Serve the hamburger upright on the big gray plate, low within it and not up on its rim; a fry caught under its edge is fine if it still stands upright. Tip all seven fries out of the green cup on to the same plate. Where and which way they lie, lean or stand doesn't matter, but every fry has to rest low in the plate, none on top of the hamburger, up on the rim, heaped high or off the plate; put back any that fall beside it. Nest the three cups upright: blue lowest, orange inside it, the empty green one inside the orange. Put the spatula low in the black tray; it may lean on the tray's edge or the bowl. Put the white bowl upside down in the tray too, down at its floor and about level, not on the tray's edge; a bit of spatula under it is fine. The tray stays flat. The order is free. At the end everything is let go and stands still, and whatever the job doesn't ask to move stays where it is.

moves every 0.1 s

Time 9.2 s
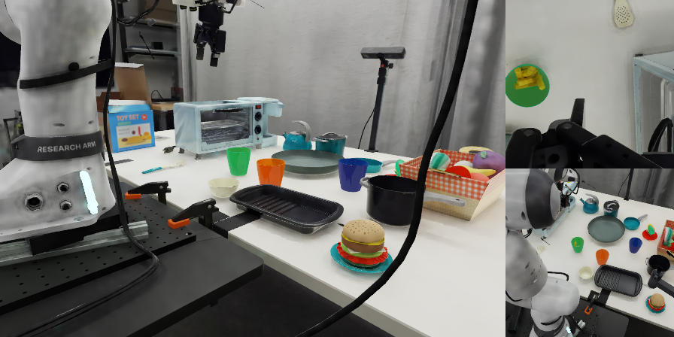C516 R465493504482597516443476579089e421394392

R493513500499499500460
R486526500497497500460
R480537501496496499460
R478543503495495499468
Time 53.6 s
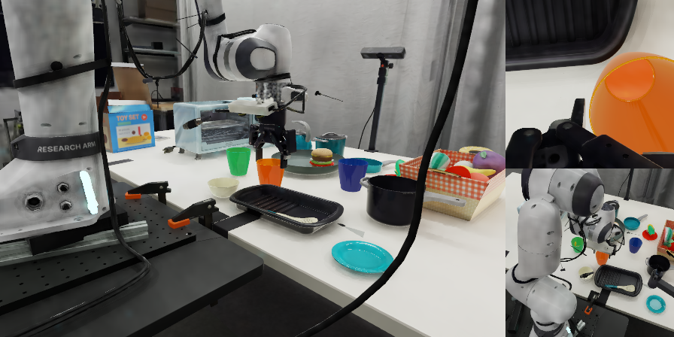C516 R514560456500600500431499572088e456406411

hold
hold
hold
hold
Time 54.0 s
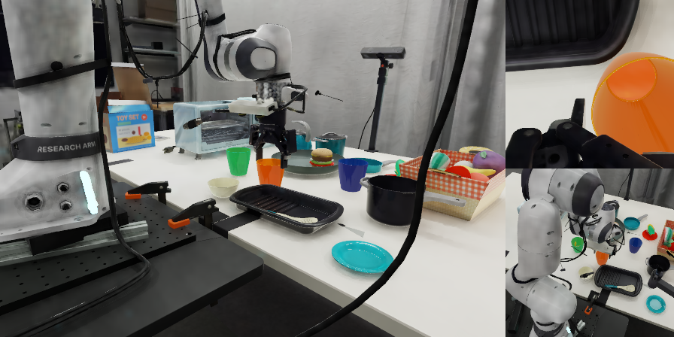C516 R514560456500600500431500572088e456406411

R499500500500501500460
R499499499500501500460
R499499499500500500460
R499499499500500500460
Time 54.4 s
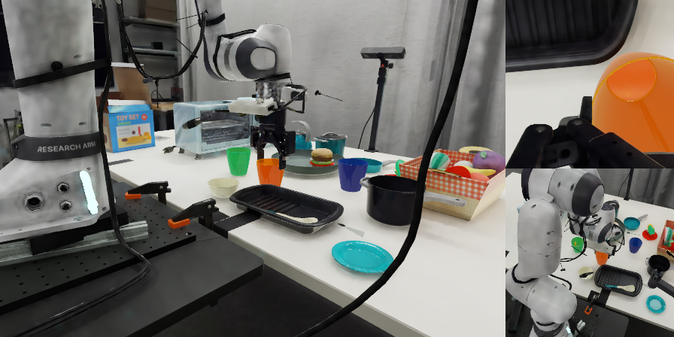C516 R514560456500600500431500573078e456406411

R499486499500500500460
R499472499500500500460
R505460499500498500490
R511451500500495500490
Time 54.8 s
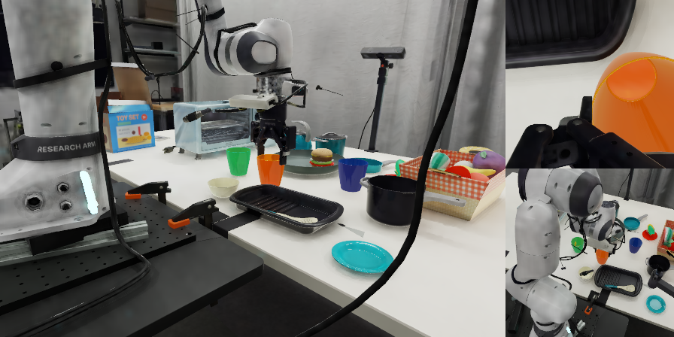C516 R514555456499600499431500573078e453404409

R517448500501492500490
R521450499501490500490
R526455497501488500490
R529459497501487500490
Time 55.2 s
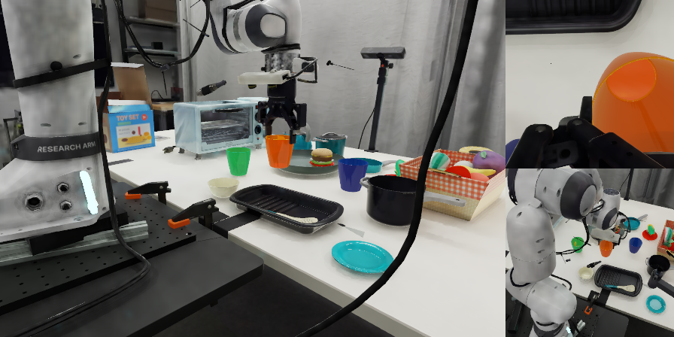C516 R521542456500600499426501567078e448401405

R534465498501485500490
R537469499501483501490
R540474500501482501490
R543478501501481501490
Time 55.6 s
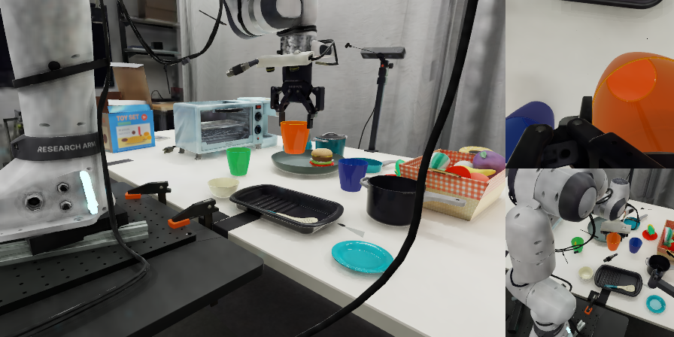C516 R531533456501600499417501556078e448401403

R545485502501480501490
R548490503501479502490
R549497504501479502490
R551501505501479502490
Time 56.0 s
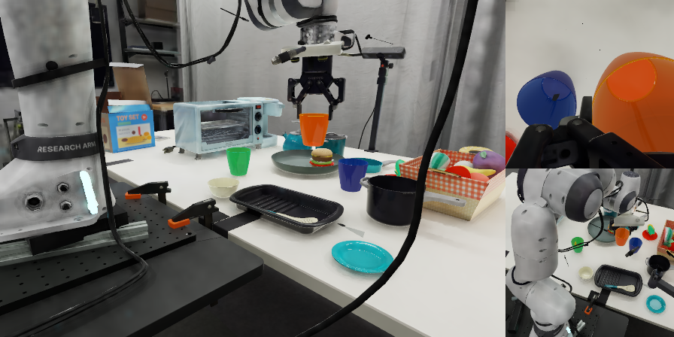C516 R543528456501600499408502540078e453403405

R552506505501479502490
R552509506501479502490
R552511506501479502490
R552513506502479501490
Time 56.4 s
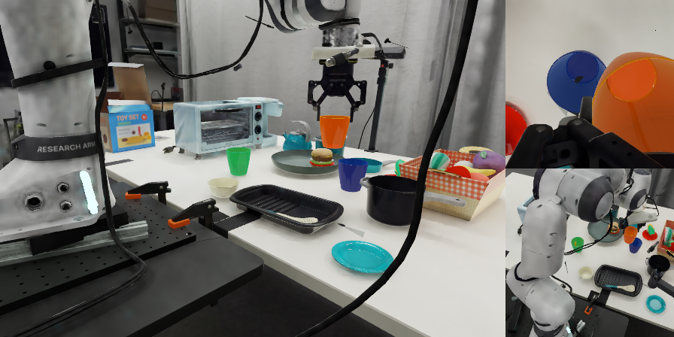C516 R556530456501600498403501522078e462409407

R546515506502481501490
R540517506502483501490
R530515507502487501490
R523512507502489501490
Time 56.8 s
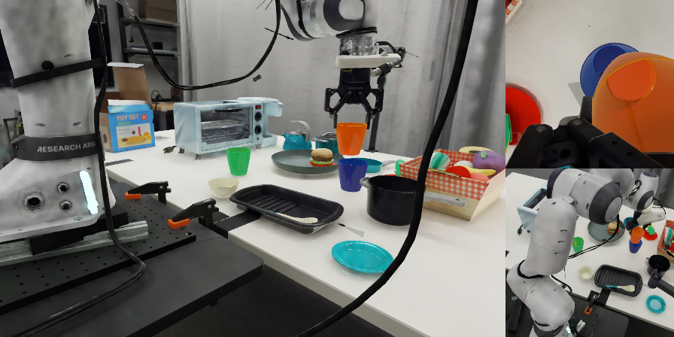C516 R566535456501600498400501509078e470415410

R516507507502492501490
R512503507502494501490
R508515506502495501490
R506526505503496501490
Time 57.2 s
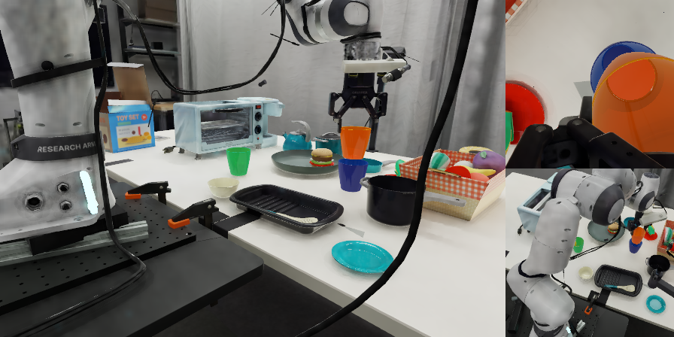C516 R568538456500600497400501506078e473418411

R505535505503496501490
R506529506503496501490
R507526506504497500490
R508521507504497499490
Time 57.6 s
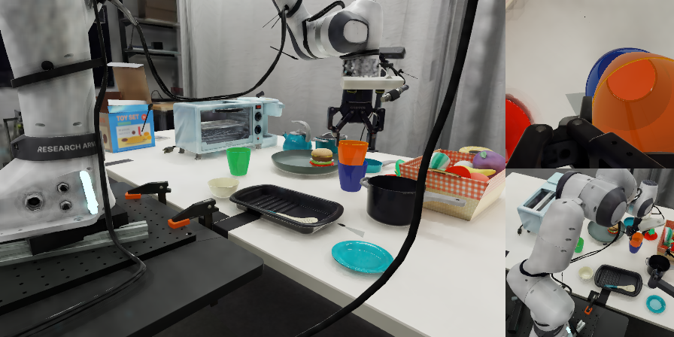C516 R568547456499600496400499506078e476422412

R509518507504497499490
R508516507504497499490
R508514507504497499490
R508512507504497499490
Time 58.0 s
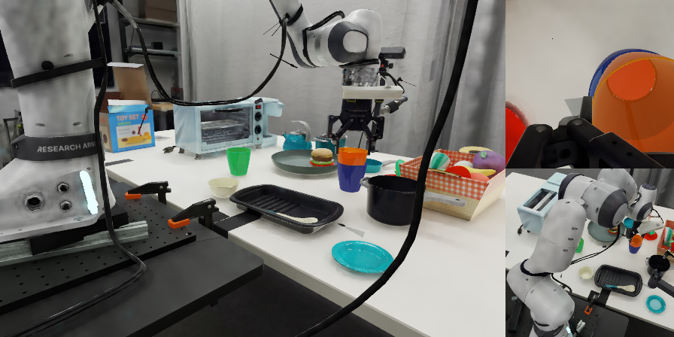C516 R568552456499600497400499506078e478424413

R507511506504497499490
R507510506504497499490
R507510506504497499490
R507508506504497499490
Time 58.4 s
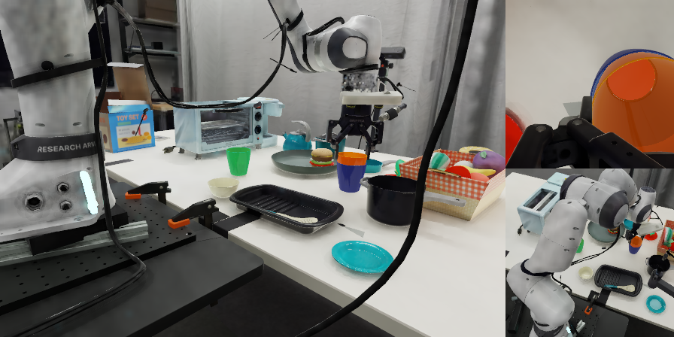C516 R568555456499600497400499506078e479425413

R508505506504497499490
R508502506504497499490
R508500506504497499490
R507500506504497499490
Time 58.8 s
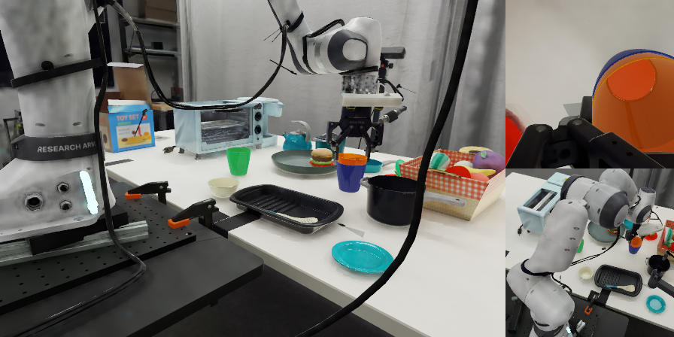C516 R568556456499600497400499505078e479426414

R507501506504497499490
R506501505503498499490
R504501504
R502501503
